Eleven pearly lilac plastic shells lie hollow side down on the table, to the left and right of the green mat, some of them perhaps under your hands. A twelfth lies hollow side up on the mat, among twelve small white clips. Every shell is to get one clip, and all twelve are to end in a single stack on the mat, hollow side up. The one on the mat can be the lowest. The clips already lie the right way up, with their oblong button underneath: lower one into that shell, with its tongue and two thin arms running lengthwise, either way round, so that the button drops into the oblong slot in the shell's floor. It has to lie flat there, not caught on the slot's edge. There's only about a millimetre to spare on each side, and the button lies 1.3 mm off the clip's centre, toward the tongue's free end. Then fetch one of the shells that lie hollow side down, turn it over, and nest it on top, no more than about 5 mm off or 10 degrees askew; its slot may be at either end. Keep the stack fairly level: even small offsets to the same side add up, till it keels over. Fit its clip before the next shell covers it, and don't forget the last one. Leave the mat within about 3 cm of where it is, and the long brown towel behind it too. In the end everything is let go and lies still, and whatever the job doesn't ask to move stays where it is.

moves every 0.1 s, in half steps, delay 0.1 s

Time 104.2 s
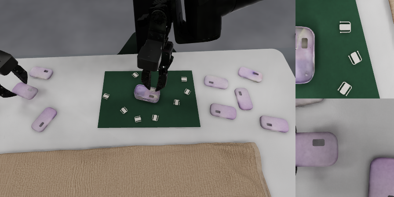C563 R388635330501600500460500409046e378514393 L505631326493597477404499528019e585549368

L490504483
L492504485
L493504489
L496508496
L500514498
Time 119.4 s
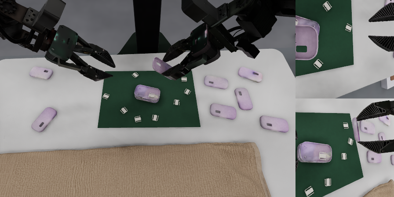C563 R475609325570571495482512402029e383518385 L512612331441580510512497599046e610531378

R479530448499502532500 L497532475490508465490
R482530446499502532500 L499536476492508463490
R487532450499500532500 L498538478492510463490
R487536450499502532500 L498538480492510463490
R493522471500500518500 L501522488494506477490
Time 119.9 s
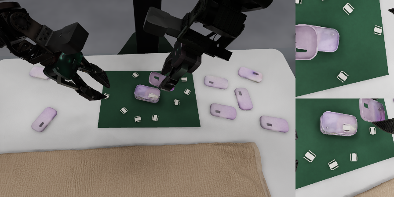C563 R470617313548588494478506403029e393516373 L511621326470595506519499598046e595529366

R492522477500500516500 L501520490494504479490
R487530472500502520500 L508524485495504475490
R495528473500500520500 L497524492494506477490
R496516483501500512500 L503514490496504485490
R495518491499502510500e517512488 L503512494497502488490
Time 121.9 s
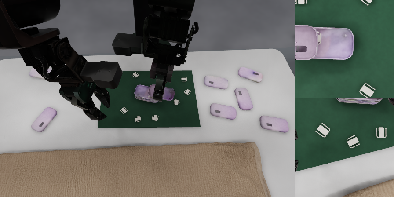C563 R468629305524597494476500403029e409518361 L512631323501600500526500597046e572528357

L479504506
L461506510
L458508514
L467508511
L473506509
L473506509
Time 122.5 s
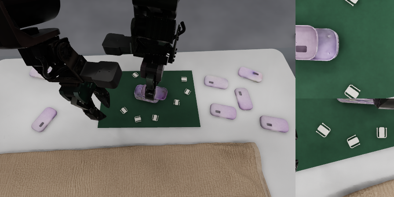C563 R468629305524597494476500403029e409518361 L504632324501600500526500596046e566530356

L479504508
L481504508
L481504506e494518503
L485504504e498520504
L491510507
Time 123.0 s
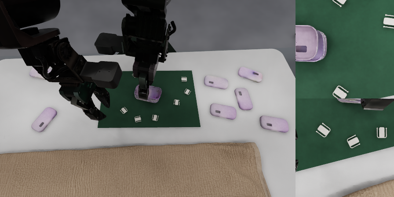C563 R468629305524597494476500403029e409518361 L500633325501600500526500597046e563532356

L495514506
L498510504
L498506504
L498502502
L498502502
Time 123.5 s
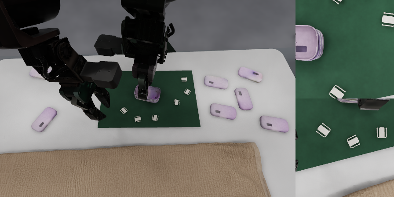C563 R468629305524597494476500403029e409518361 L500634326501600500526500597046e563534357

L498502502
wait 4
L500500500502500500514
L500500500502500500514
L502500500500500500512
L500500500500500500506
hold
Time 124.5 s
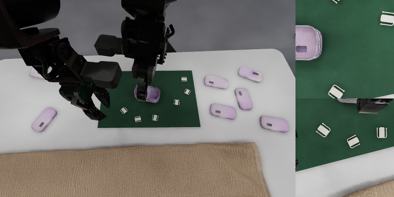C563 R468629305524597494476500403029e409518361 L500634326500600500526499596059e563534357

hold
hold
hold
L500490502
L500482502
L506476499500490500500
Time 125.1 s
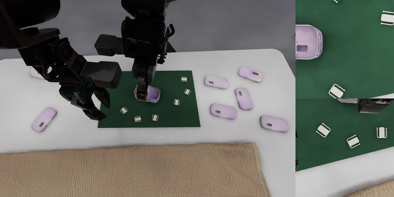C563 R468629305524597494476500403029e409518361 L500633326501600501526499596059e564534357

L517476496500480500500
L533480495498470502500
L546488501500464502500
L556494506502460502500
L558494504500460502500
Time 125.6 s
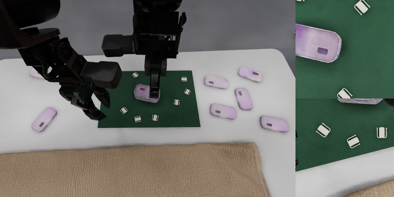C563 R468629305524597494476500403029e409518361 L510629325501600500500500600060e570536358

L560498504500460502500
L560500504502460502500
L560502506502460502500
L570494489498458500500
L574492484498456500500
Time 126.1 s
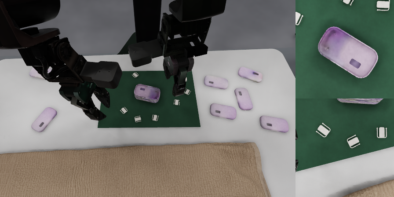C563 R468629305524597494476500403029e410518360 L524629328500600501466499594060e579539361

L574496488498456500500
R530496499 L559500494500464500500
R561492498 L548506499502472500500
R583488499 L542504500500474500500
R557490498 L532504499500482500500e524480505
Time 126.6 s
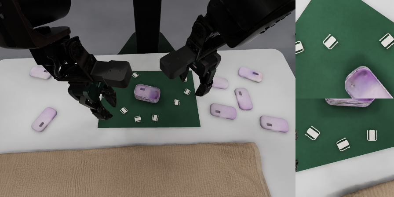C563 R477628305524597494476500403029e415519358 L538629326500600500440500580060e588538364

R555500498 L532504499502482500500e524470503
R563508497 L543500495498480496500
R580510501 L551504495498474496500
R556508500 L532504499500482500500
R552516500e541530492 L534506502500482500500e525476507
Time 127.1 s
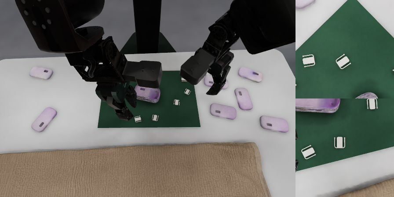C563 R491629305524597494477500403029e426522354 L546630326500600501427500569060e595535367

R557526498 L536504500500478500500e527472509
R576530504 L553504496498476496500
R552520502 L534504498500484498500
R522508500 L542506500500476498500
R504502498 L556508502500466500500
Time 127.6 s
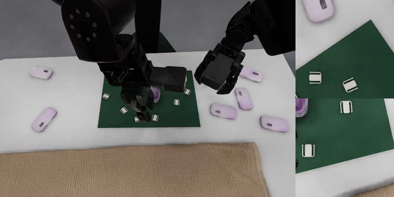C563 R502634305524597494477500403029e435527353 L553630326499600500416499554060e601532371

L576512502500460498500e545492533
L572512504502460498500e541494533
L570510501500460498500
L570512499500458500500
L544510505500476500500
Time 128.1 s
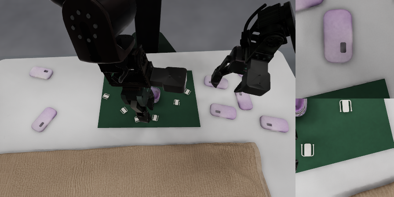C563 R503634305524597494476500403029e436528353 L570633326499600501402499521060e610532378

L538508502500480498500
Re500512502 L536506502500476500500
Re500512502 L544508501500474500500
L528506503500486500500
L520504502500488500500
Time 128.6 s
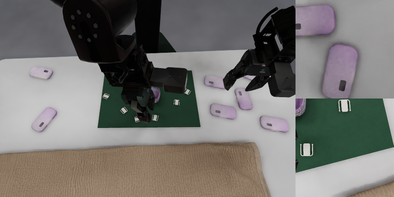C563 R503634305524597494476500403029e436529353 L578635327499600500400499504060e615532383

L520504500500488500500
L522506500500488498500
L520506500500488498500
L518504502500490500500
L520504502500490500500
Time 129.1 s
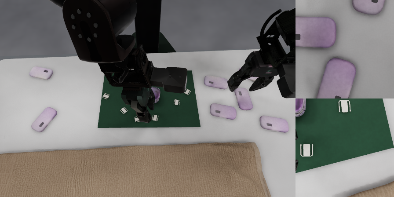C563 R503634305524597494476500403029e435529353 L583636327500600500400500495060e616532385

L516504502500490500500
L514504501500492500500
L508502501
L504500500
hold
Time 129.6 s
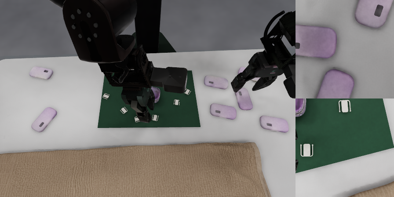C563 R503634305524597494476500403029e436529353 L585636327499600500400499490060e617532386

hold
R508506497 L504508500500504500500
R515512496 L506514499500510500500
R519514494 L506516501502510500500
R515512496 L504514502502508500500
R508508497 L504510502500506498500
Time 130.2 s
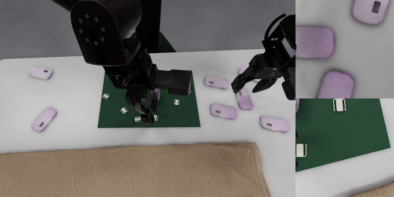C563 R506636304524597494476500403029e439530353 L586639326499600500400499496060e616533385

R504510498 L502512504
R500514498 L498516504
R500516500 L498516504
R500512500 L500512502
R500508498 L502508502
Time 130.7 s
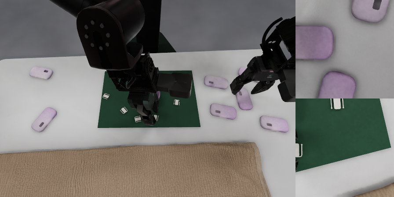C563 R506639304524597494476500403029e440532354 L586641327500600500400500497060e615534384

R500504498 L500506502
Re502512502 L500504502
R500502498500500500485e502510502 L500502500500502500479
R502502502502500500485 L502502500500502500479
R500500500500500500488 L502502502502500500483
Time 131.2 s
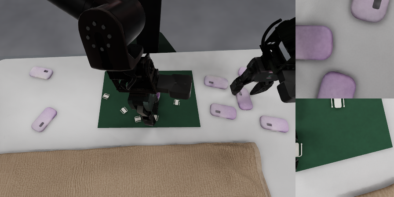C563 R506639304524597494476500403019e440533354 L586642327500600500400500498046e615534384

R500500500500500500495 L500500502502500500493
R500500500500500500495 L500500502500500500493
R500500500500500500495 L500502502500500500493
R500500498500500500505
hold
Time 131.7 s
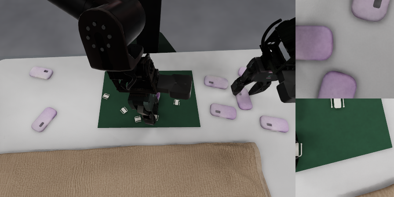C563 R506639304524597494476500403019e440533354 L586642327499600500400499498046e615534384

hold
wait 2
R500494500500490500500 L502472500
R500490502500480500500 L502442500
R496484504500470502500 L501452494
R491482505500462502500 L499478490
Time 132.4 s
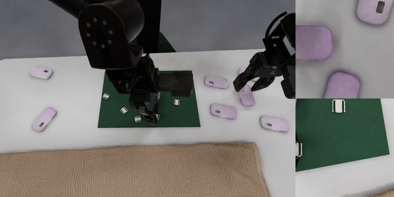C563 R507638305525597498489501401019e440531353 L586635327500600501400500498046e616532385

R489480507498460500500 L498496496
R487480511498460500500 L500496496
R484482516500460502500 L500496496
R486484519500460502500e478492502 L498496496
R484486518500460502500e475498503 L498496496
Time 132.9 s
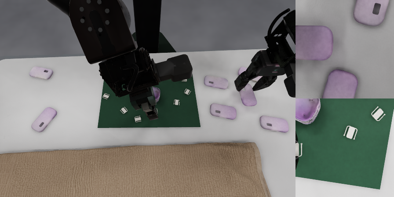C563 R504633307523597506526500403019e436525353 L586635327500600501400500498046e617531385

R489488523502462498500
R489490525500460500500
R484492522500460500500
R484492522500460500500
R482494520500460502500
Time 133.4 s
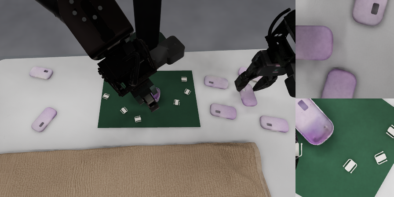C563 R502630314520597515559500419019e432524353 L586635327499600500400499498046e617531385

R482494520500460502500
R482496520500462500500e492508503
R482496520500462500500e492512503
R486498521500462500500
R495498512500478500500
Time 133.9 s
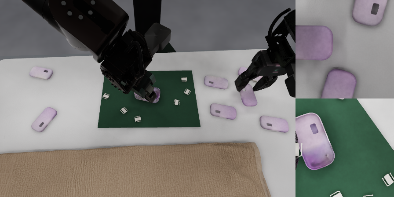C563 R498629319513597520584500446019e431524353 L586635327499600500400499498046e617531385

R493502511500480500500
R489502513500476500500
R489502513500476500500
R491502511500478500500
R491504513500478502500
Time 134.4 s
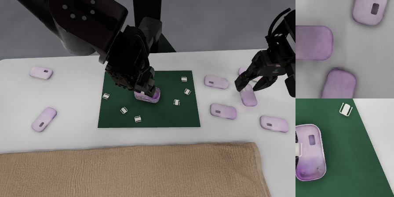C563 R497629322510597523593499463019e432525353 L586635327499600500400499498046e617531385

R491506513500478502500e504518502
R491506509502482500500e502520502
R499502506502492498500
hold
hold
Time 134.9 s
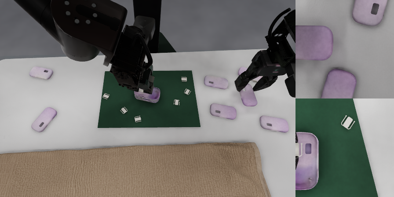C563 R495630324506597524597500475019e433527354 L586635327499600500400499498046e617531385

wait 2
R503502508
R506504515
R506506519
R502506516
R499504512
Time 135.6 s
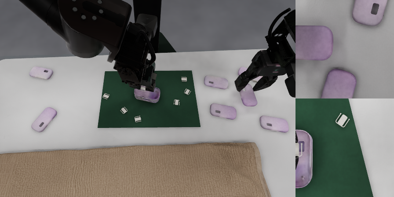C563 R497630328506597524597500475019e432527354 L586635327499600500400499498046e617531385

R497508506
R496514502
R494516501e495520506
R496510502e496516504
hold
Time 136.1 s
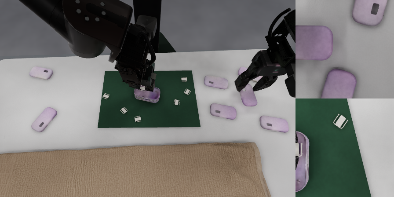C563 R496633328506597524597501475019e432529354 L586635327499600500400499498046e617531385

hold
hold
hold
R498500498
hold
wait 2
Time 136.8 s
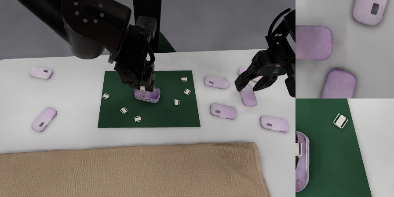C563 R496633328506597524597500475019e431529354 L586635327499600500400499498046e617531385

hold
R500500500500500500514
hold
hold
R500500500500500500494
R500500500500500500491
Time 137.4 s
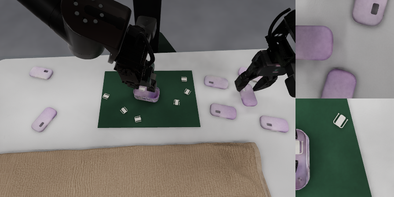C563 R496633328506597524597500475030e431529354 L586635327499600500400499498046e617531385

R500500500500500500492
hold
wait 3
R500492500
R500484500
R499472474510500497500
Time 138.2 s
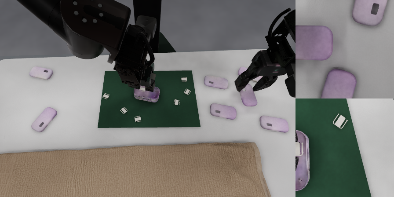C563 R496631328506597524597500475022e434530354 L586635327499600500400499498046e617531385

R497466453521502494500
R492472439519506494500
R493486449515504496539
R496494463508506497539
R502500480502506496531e576538518
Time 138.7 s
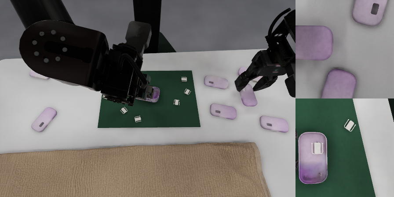C563 R495625318510592538597500475048e448536355 L586635327499600500400499498046e617531385

R501504492500504498513e533518510
R488506497497498506500e512510505
R482504498499496508500e510512505
R488504499499498506500e513522509
Re517528512
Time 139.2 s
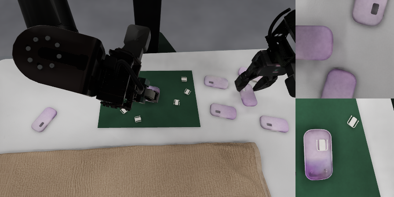C563 R494626317511592538596500473060e454536355 L586635327499600500400499498046e617531385

R504498498e517528512
R504496498e517530512
Re517530512
Re517534514
Re519536514
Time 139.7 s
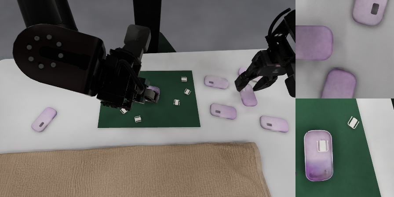C563 R494625317511592538596500473060e453536355 L586635327499600500400499498046e617531385

Re519536514
Re519538514
Re518538516
Re518538516
R506498515488498503500
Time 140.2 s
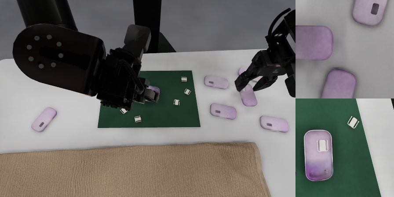C563 R495625317511592538596499472060e451531354 L586635327499600500400499498046e617531385

R511498529473498507500
R497492530479494510500e432374481
R492490535477494510500e440400494
R506488535479496504500
R513488532481494504500
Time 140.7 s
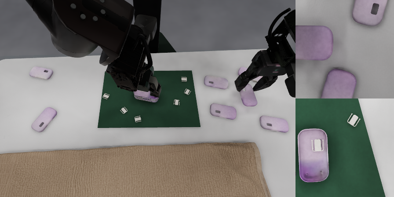C563 R497625322507598520596499473060e441513351 L586635327499600500400499498046e617531385

R502494516490496503500
R501496514494498503500e475498503
R499498508490500503500e470504503
R512498521490498501500
R510496519490498501500
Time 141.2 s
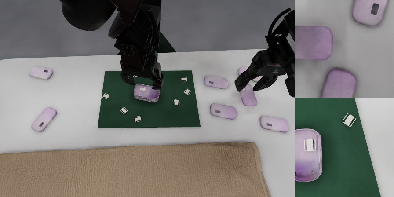C563 R498625326503599510597500475060e437508352 L586635327499600500400499498046e617531385

R506496515490498503500
R501498510492498503500e484506502
R501500506e482514500
R505500507
hold
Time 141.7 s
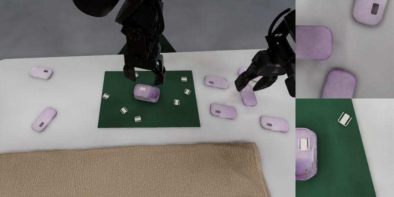C563 R499624328501600505597500476060e434507352 L586635327499600500400499498046e617531385

hold
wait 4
R500494500505506494500 L498488502495506506490
R500488500511510489500 L494478501489512511490
R500482500516518482500 L486462502484516518490
R500478498518522478500 L473454507481518524490
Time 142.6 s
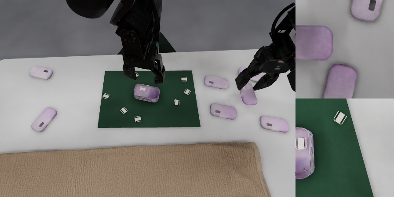C563 R499622329509599511595495469060e430508353 L584631327491599494400492505046e620529390

R498474500521524476500e442526514 L465452510479520524490
R498470500521524476500e444526516 L456454513477520524504
R496470504523524476500 L448460517479520524500
R495472506521522476500 L448464519479520524490
R493474505520524478500 L446468520479522524490
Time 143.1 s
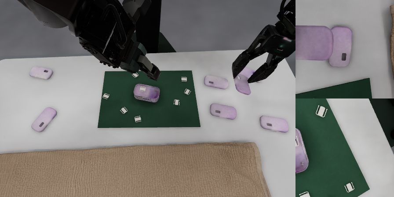C563 R498615330533591526585484449060e417513357 L572620329468592479407473526046e628525403

R493474507522524478500 L445470522481522524490
R493474507521522476500 L443472522481520524490
R491474507521522476500 L444472520479520524504
R491474511521524476500 L441476524481520524500
R491476511520524478500 L441480528481520524490
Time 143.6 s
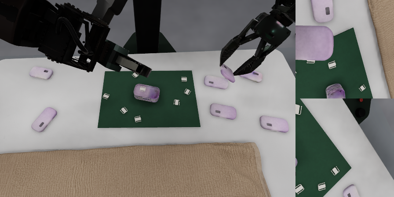C563 R497607333558574533566480428060e405519363 L556610333442576471424461551046e631523414

R490476515522522478500 L441482528481520524490
R492476515523522476500 L443482528484520522490
R490478515521522476500 L441482526484520522490
R492478517520522478500 L441482526481520524490
R494476519523522476500 L441486528481520524490
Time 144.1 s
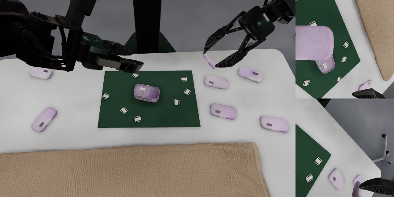C563 R495602337576556532549483414060e397523370 L542604336424558471442459570046e632524417

R494476519523522476500e466530539 L441488528483522524490
R494480519522522478500 L439488526483522524490
R496478520523522476500 L441490522481520524490
R498476520521522476500 L441490524481520524490
R498480522522522478500 L439490524483520524490
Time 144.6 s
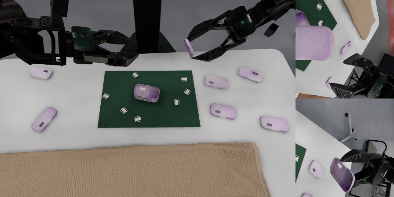C563 R494595341591533524528492404060e389529379 L527599341409534478465463586046e630530414

R505480525523522476500 L439492522483520524490
R510482523523522476500 L439492522482522522490e475560473
R506492517513512487500 L464500514491512513490e485542490
R509496513511510489500 L469496507493508513490
R513492505514514485500 L465494508488512515490
